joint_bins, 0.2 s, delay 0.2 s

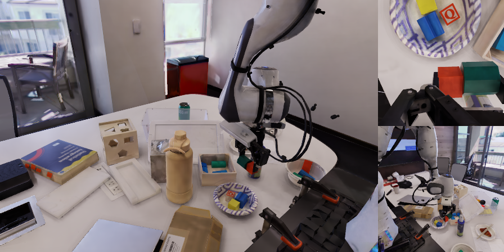R joints 2 30 -8 -146 41 175 54, 402 -108 123, 1 0 -100, 98 -20 1, 67. Camera 35 516 639, 65 -60 -47, -67 -75 2

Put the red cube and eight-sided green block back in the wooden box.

121 140 131 152 103 118 92 152
